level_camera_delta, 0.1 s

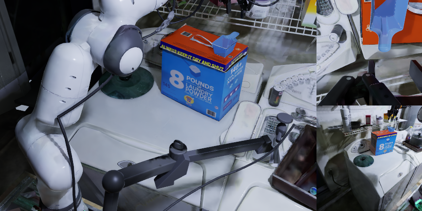R 264 559 1103, 18 96 21, -78 1 63, 52. Camera 969, 0 66 75, 100 0 0

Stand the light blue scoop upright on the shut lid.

R497503498498499502500
